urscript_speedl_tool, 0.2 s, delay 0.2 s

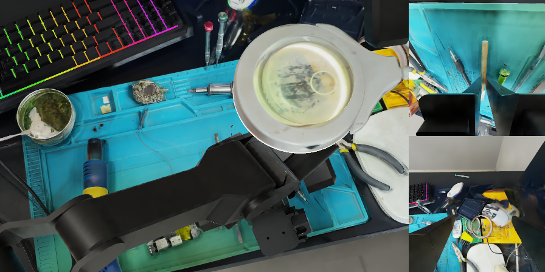R 257 545 460, -12 66 75, 99 0 16, 86. L 87 769 319, 18 89 41, -92 30 -25, 5. Camera 792, 0 89 45, 100 -1 0

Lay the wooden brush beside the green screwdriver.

speedl(in_tool([0.000, 0.000, 0.000, 0.00, 0.00, 0.00]), a=5) # right
rq_move(0) # right
speedl(in_tool([-0.001, 0.001, -0.001, -0.02, 0.00, -0.01]), a=5) # left
rq_move(211) # left
